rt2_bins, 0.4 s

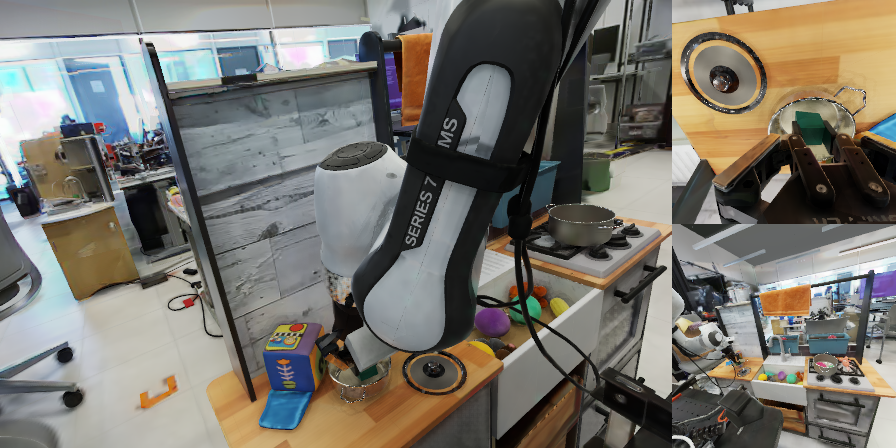R 638 231 152, 26 -8 -96, 3 100 -7, 29. Camera 245 434 538, 85 -41 -33, -48 -86 -14

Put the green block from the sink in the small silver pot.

0 128 128 127 128 128 128 255
